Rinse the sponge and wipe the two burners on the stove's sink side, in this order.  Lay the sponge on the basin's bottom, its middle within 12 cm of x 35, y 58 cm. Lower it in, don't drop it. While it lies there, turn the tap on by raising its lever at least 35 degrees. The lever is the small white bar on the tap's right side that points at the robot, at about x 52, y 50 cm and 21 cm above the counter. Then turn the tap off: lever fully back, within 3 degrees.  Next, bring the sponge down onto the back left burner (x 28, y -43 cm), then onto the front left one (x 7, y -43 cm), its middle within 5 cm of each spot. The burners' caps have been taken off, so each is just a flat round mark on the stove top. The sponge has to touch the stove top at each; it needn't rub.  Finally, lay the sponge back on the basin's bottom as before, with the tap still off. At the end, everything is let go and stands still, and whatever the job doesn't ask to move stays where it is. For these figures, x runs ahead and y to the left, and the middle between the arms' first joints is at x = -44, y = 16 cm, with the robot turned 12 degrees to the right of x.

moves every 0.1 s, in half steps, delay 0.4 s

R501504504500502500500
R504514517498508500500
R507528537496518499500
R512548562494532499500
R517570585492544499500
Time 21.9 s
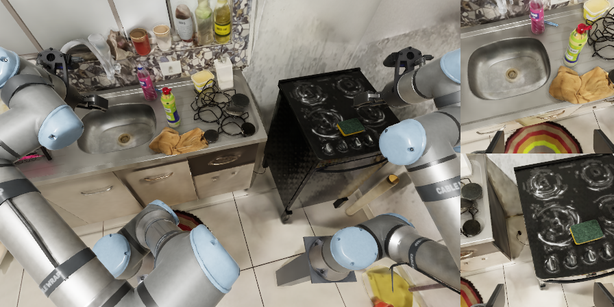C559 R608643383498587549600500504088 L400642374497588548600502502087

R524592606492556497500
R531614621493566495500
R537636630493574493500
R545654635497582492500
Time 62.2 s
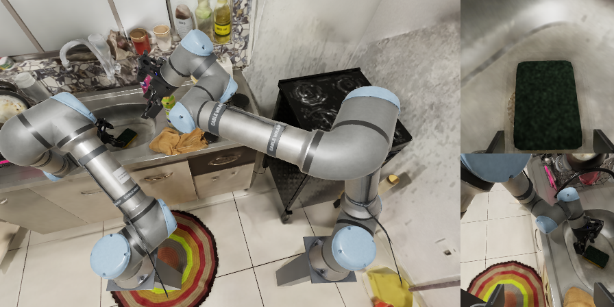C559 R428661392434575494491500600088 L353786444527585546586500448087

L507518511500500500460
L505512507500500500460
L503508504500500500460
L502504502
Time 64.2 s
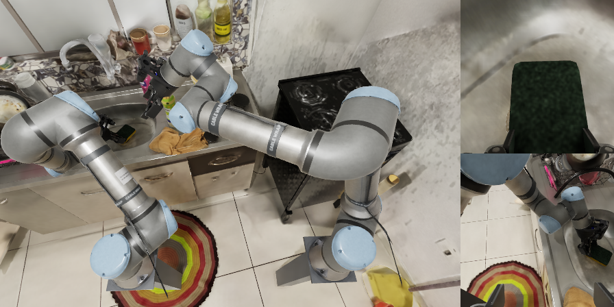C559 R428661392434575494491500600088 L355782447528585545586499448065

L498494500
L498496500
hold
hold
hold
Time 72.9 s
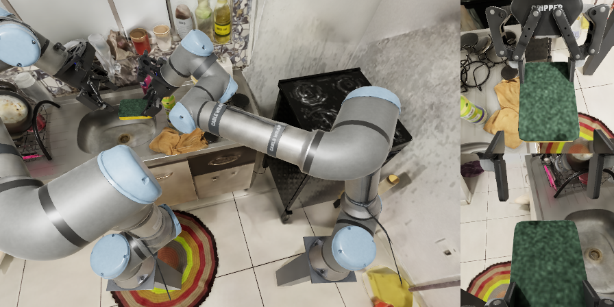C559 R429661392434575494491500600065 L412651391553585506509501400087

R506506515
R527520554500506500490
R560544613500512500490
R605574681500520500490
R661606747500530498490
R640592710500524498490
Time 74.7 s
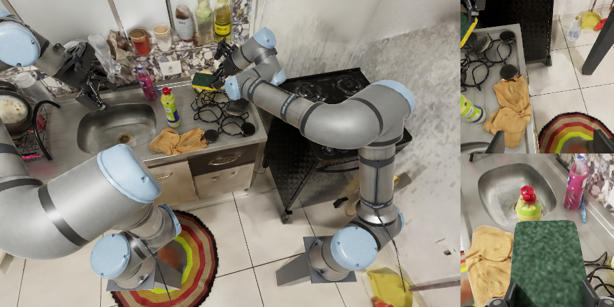C559 R483690457435575513520500598065 L412651390553585505509500400087

R741594598500526500490
R690574573500520500490
R785608590500530500490
R729586566500522500490
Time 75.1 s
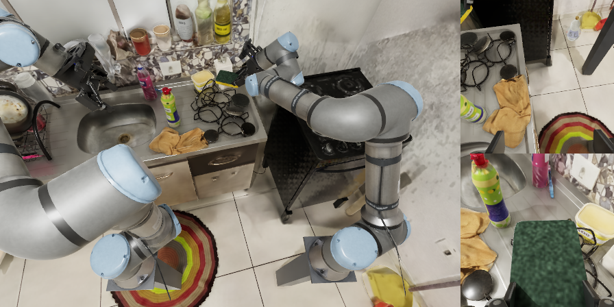C559 R509700473437575520530500595065 L412651390553585505509500400087

R798608565500530500490
R732584544500522500490
R782602537500528502490
R715578524500520502490
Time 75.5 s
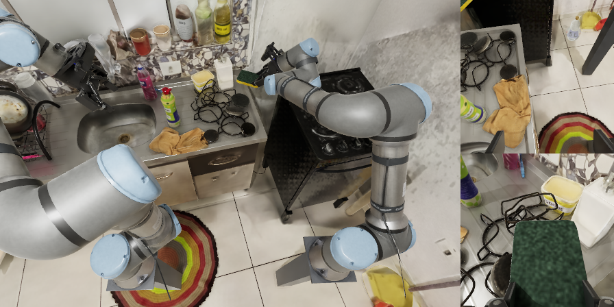C559 R535710483439575526539500592065 L412651390553585505509500400087

R748590514500524502490
R756592503500526502490
R704574498500520500490
R691568491500520500490
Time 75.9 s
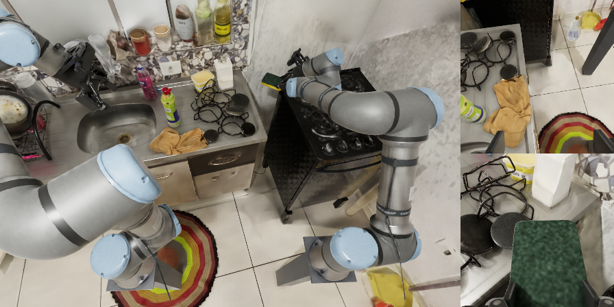C559 R567721490442575533549500587065 L412651390553585505509500400087

R645552489500514500490
R600538491500510500490
R561526494
R533516496
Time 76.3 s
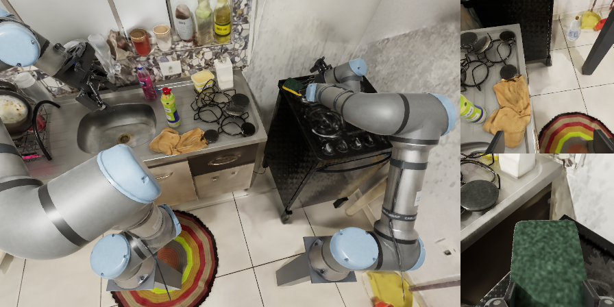C559 R595730491445575538557500582065 L412651390553585505509500400087

R517512496
R508508497
R504506499
R500504500
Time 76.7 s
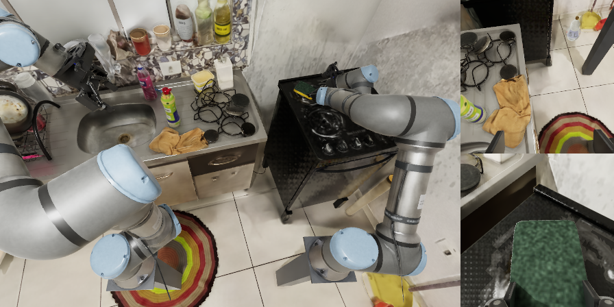C559 R608735490447575541561500579065 L412651390553585505509500400087

hold
hold
hold
hold
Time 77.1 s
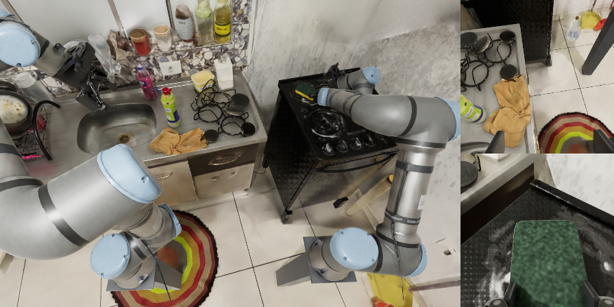C559 R610736490447575541562500579065 L412651390553585505509500400087

hold
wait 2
R500500500
R502502500
R502504500
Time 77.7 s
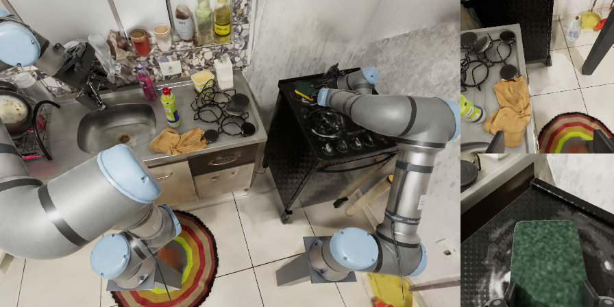C559 R610736490447575541561500579065 L412651390553585505509500400087

R502506500
R502508500
R502510500
R502510498
R502510498
R502512498
R502512498
R502514498
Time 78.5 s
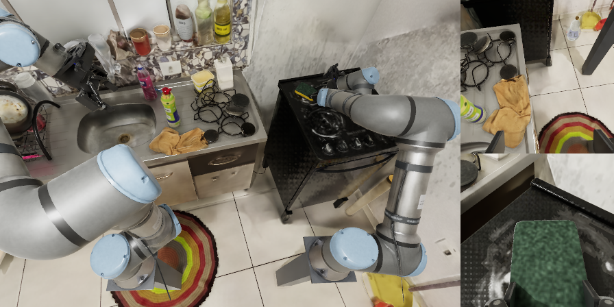C559 R610737490447575541561500579065 L412651390553585505509500400087

R502514498
R502514498
R502514498
R502514498
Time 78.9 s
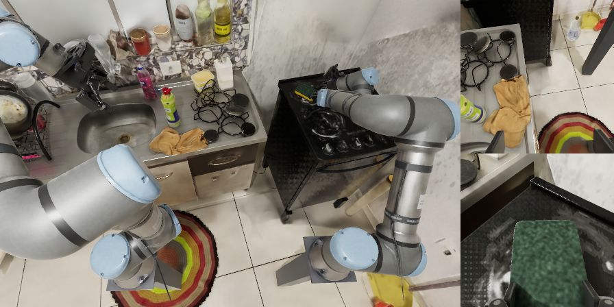C559 R610737490447574541561500579065 L412651390553585505509500400087

R500500500
hold
R500498500
R500496498
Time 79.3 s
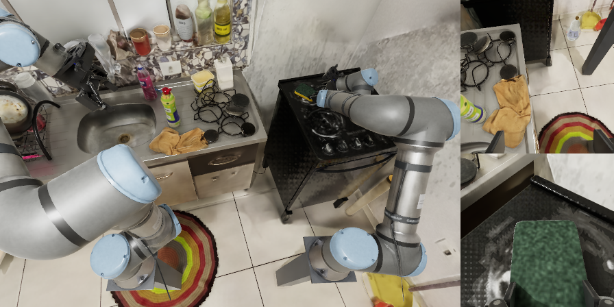C559 R610738490447574541561500579065 L412651390553585505509500400087

R500494498
R500492498
R500494498
R502494498
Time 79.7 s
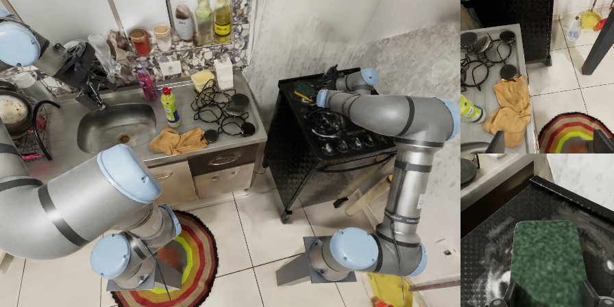C559 R610738490447574541561500579065 L412651390553585505509500400087

R502496498
R502496498
R503490496
R503484496
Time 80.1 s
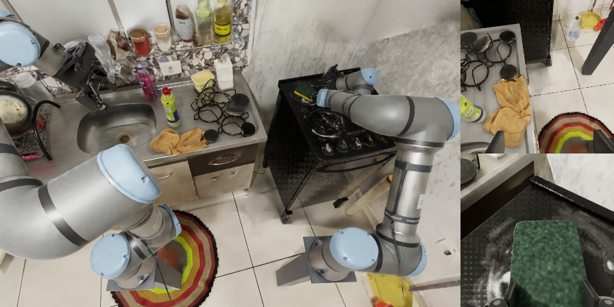C559 R610738490447575541561500579065 L412651390553585505509500400087

R504472488
R506460483
R507458475
R510458471
R508466473
